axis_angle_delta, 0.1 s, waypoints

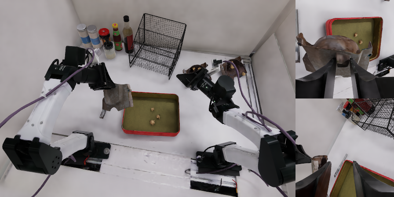R 305 -101 229, 74 67 -2, 42 -50 -76, 40. L 236 209 216, 52 -47 -71, -2 -84 54, 24. Camera -171 22 826, 50 3 -86, 8 -100 2

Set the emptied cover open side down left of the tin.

right position: 3.0 -1.8 -3.1; rotation: -0.88 -0.11 -0.47 13.1; gripper: 4.0
left position: -0.5 6.3 -0.8; rotation: 0.97 0.25 -0.06 12.2; gripper: 0.0
